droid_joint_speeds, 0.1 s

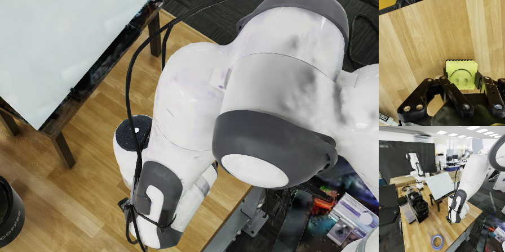R joints 10 36 -4 -139 12 174 21, 449 25 29, -2 -1 -100, 46 89 -2, 49. Camera 204 352 1173, 20 -41 -89, -90 -44 0

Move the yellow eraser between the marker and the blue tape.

[-0.02, 0.00, 0.02, -0.02, 0.00, 0.04, 0.00, 0.91]
